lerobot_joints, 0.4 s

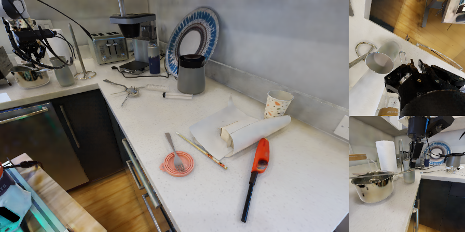R joints 18 6 31 -111 4 123 -44, 389 472 150, -2 16 -99, -100 -2 2, 23. Camera 71 -605 410, 68 47 -56, 56 -83 -2
{"j1.pos": 18.4, "j2.pos": 6.0, "j3.pos": 31.0, "j4.pos": -110.6, "j5.pos": 3.6, "j6.pos": 122.8, "j7.pos": -44.1, "grip.pos": 26}

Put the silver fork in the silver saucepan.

{"j1.pos": 14.8, "j2.pos": -6.4, "j3.pos": 27.7, "j4.pos": -124.0, "j5.pos": 12.0, "j6.pos": 126.0, "j7.pos": -51.9, "grip.pos": 26}
